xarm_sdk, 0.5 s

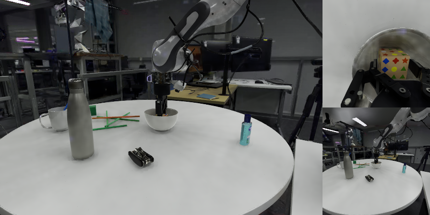R 665 -44 47, -1 0 -100, -40 92 1, 72. Camera 186 601 306, 58 -78 -25, -80 -60 1
arm.set_servo_cartesian([665.1, -44.0, 46.6, 179.6, -0.4, -156.4])
arm.set_gripper_position(703)

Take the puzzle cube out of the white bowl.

arm.set_servo_cartesian([666.7, -44.3, 50.9, 179.7, -0.2, -156.7])
arm.set_gripper_position(187)
